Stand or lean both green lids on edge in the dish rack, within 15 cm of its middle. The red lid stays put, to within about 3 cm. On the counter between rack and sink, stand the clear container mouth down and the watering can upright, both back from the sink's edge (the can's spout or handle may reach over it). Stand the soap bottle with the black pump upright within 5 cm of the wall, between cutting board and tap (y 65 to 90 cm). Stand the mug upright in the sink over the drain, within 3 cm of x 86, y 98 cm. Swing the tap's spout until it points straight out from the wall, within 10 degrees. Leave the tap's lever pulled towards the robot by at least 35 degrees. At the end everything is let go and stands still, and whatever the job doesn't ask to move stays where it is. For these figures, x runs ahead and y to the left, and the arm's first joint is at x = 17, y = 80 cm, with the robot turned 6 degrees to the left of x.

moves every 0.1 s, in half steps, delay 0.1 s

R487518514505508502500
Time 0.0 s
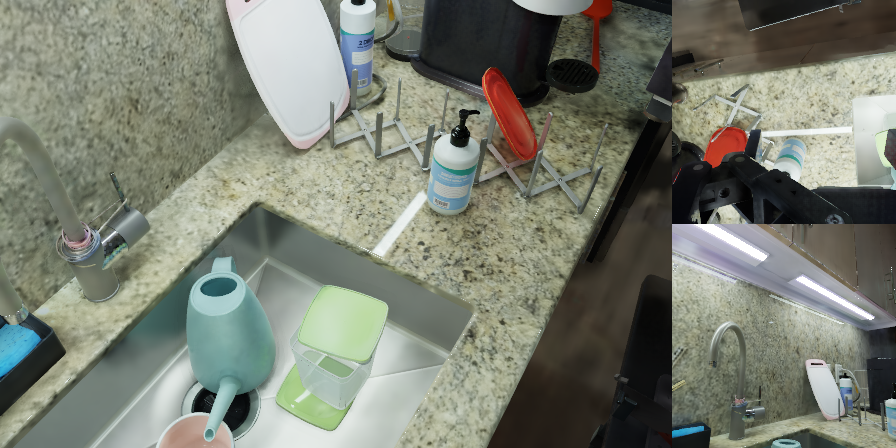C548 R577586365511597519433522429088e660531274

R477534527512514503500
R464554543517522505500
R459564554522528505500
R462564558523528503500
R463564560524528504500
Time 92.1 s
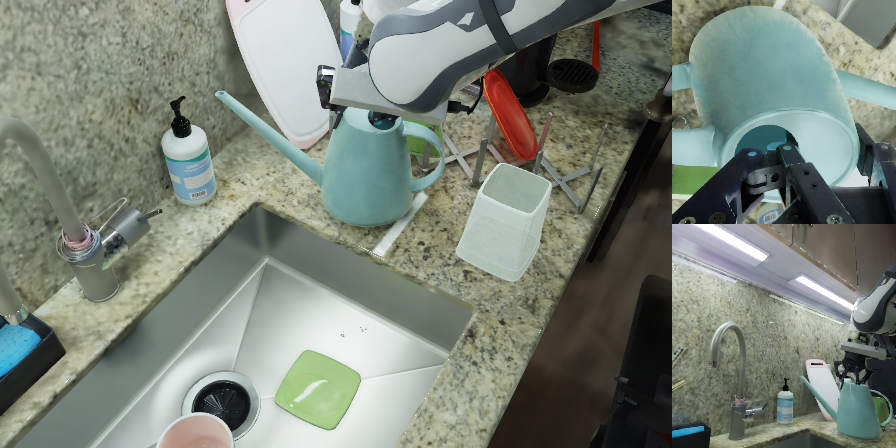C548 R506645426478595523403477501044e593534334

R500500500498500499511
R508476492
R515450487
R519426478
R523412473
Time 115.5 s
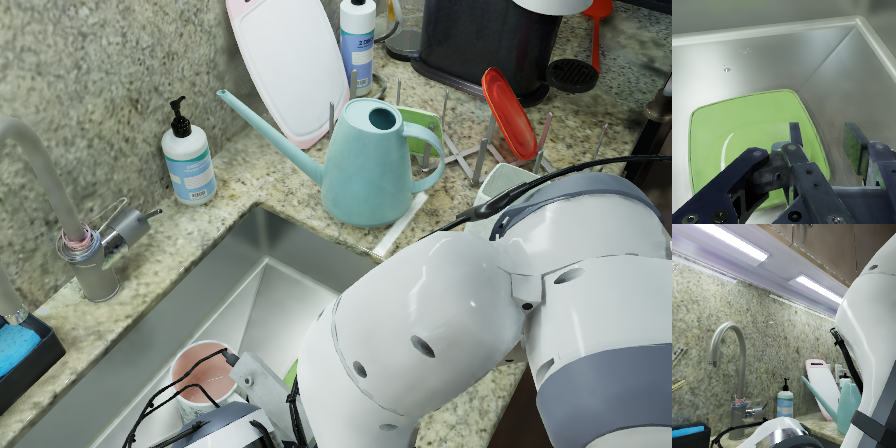C548 R502713351558554560572500431036e545589309

R508516506
R506520507499498502500
R506526507
R502524505
R499528506
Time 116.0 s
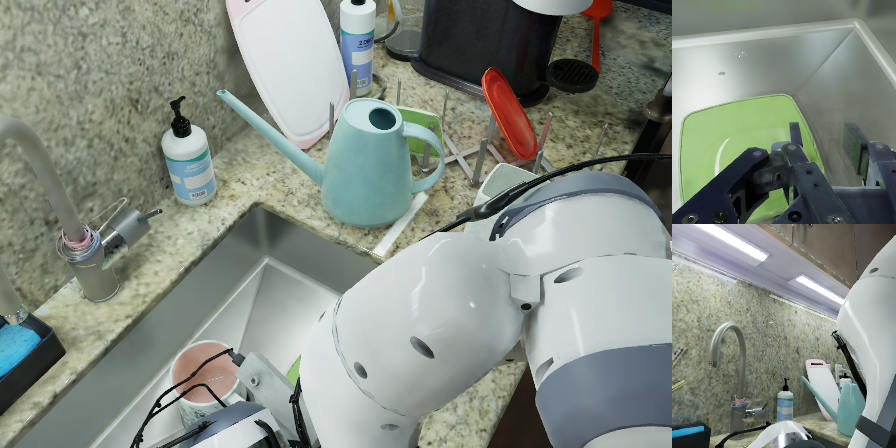C548 R505714352559553560572499430036e545589309

R496530505
R494534504
R492536503
R489538504
R487538505
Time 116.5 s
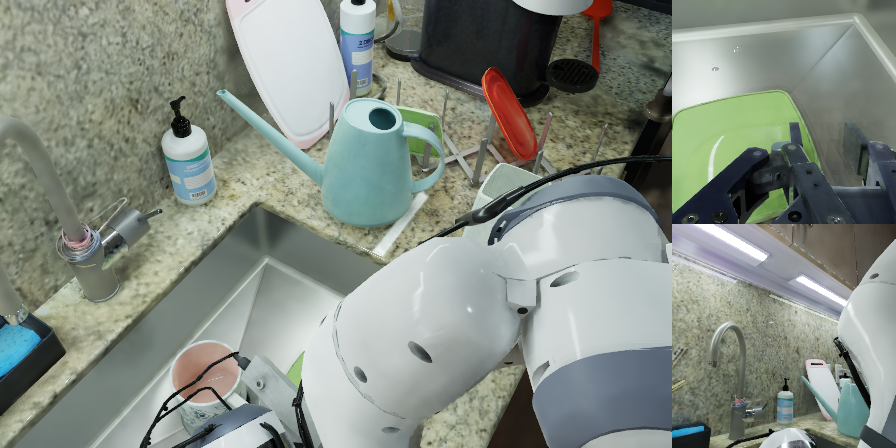C548 R506716352559553560572499430036e545590310

R485538504
R482538505
R500500500500500500500
hold
hold
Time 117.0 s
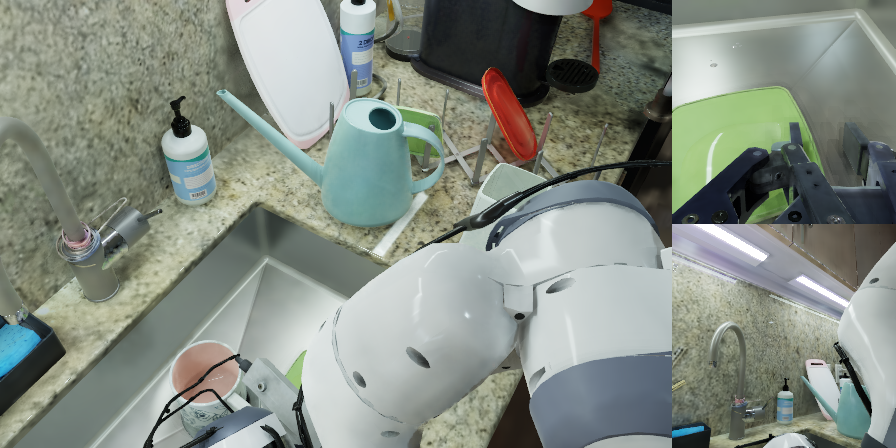C548 R506717352559553561572499430036e545591309

hold
R500504500500500500464
R500506500500500500464
R500508500500500500467
R498508499500500500478
R498508499500500500488
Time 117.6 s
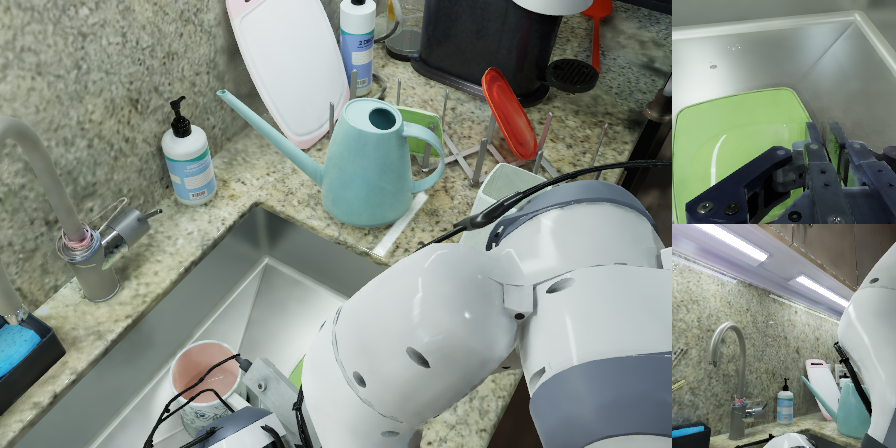C548 R506717352559553561572499430009e545591309

R498508499499500502494
R498508499499500502494
R498508499499500502494
R498508499
R498508499
R498508499
R498508499
R498508499
R498508499
R498508499
R498478499
R498448499
R500400500
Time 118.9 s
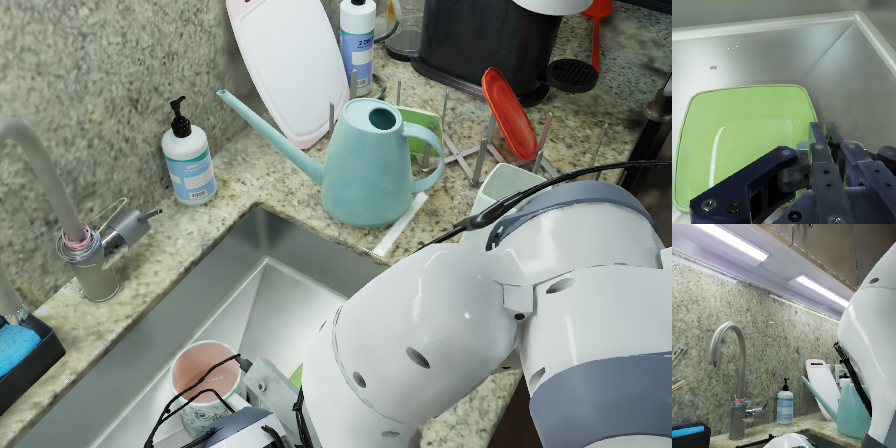C548 R506717352559553561572500430006e545590309

R501354503
R512322518503506508494
R519352517504506506494
R532352527506512511494
R542366538513518521494
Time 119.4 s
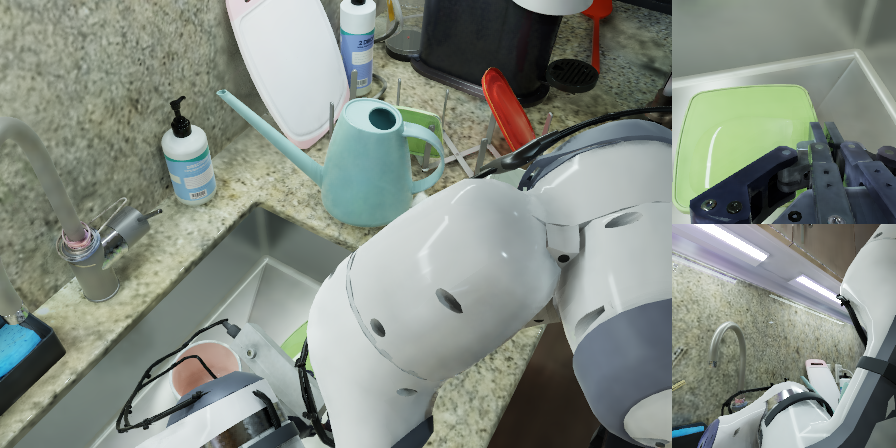C548 R503698355557555561571505430006e549575310

R546366549518524530494
R546372559520528535494
R546378564520528539494
R546386566522530540494
R546392564521530542494
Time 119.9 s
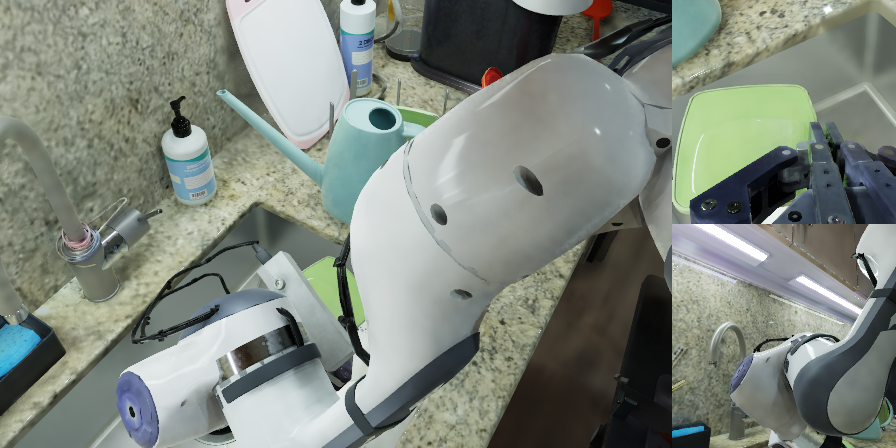C548 R506678365555558559556527422006e557558313

R545394561521530542494
R543396560519530541494
R543396560519532541494
R541396561519532541494
R541396561519534541494
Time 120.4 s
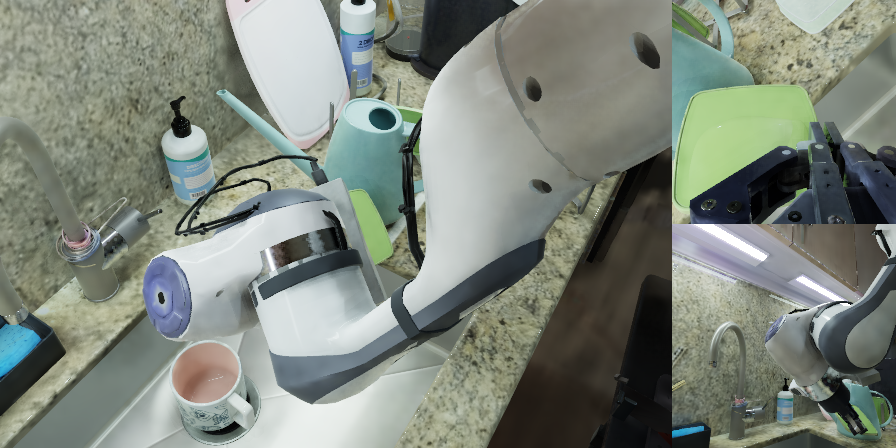C548 R511662378551564557530550418006e568545315

R541398561517534540494
R540400559517534540494
R540404559515534539494
R538410558515536539494
R538414558515536541494
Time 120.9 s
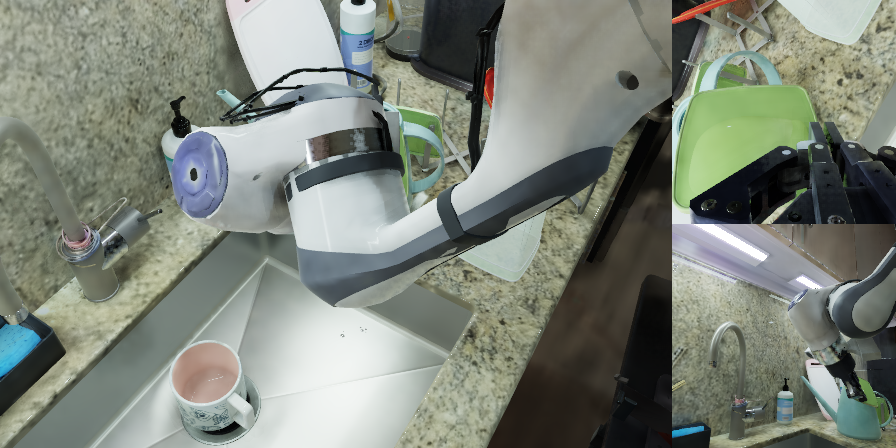C548 R514645391546569556498564423006e578536317

R536422557513536541494
R534428556510538542494
R532438556510538542494
R531444555508540541494
R526454555506540542494
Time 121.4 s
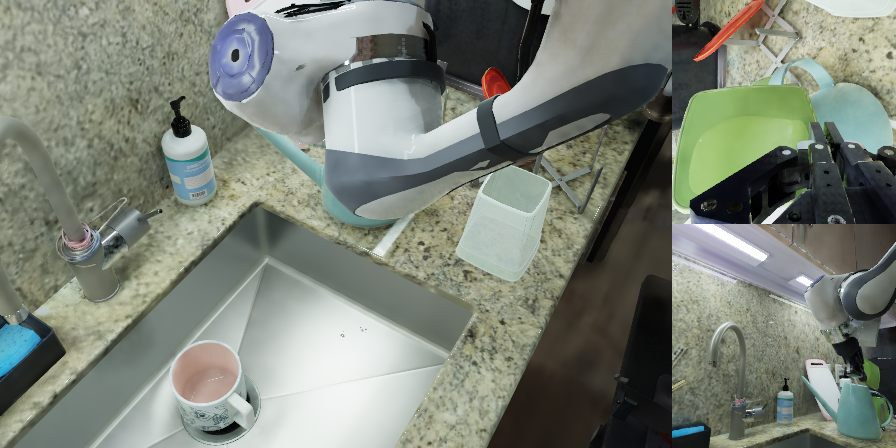C548 R518633405540573555465568435006e586531318

R524458556506540542494
R517464560506540542494
R514470563506542542494
R511478564504542541494
R511482566504542541494
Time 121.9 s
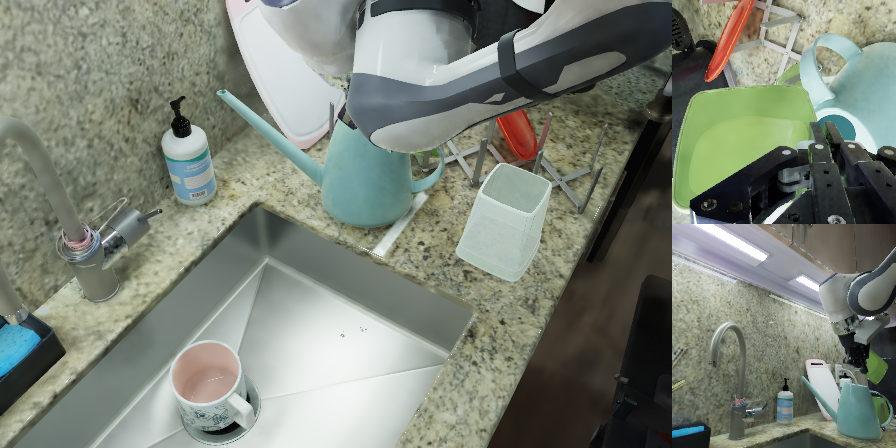C548 R521627418534579552435559453006e590530321

R507490569504542541494
R504498571503542538494
R500506574503542538494
R497512577501544538494
R496518579500544539494
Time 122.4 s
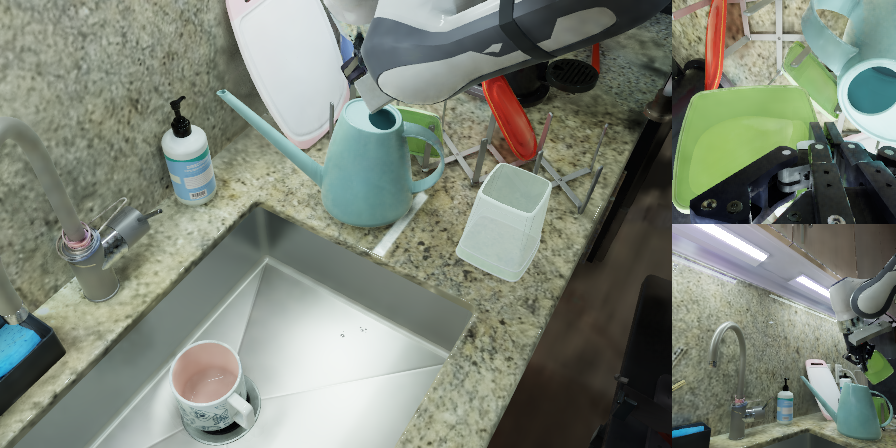C548 R523627430526584548412541475006e591531325

R495520581500544539494
R494522583499544537494
R494524585499544537494
R491528586499544537494
R490532587499544537494
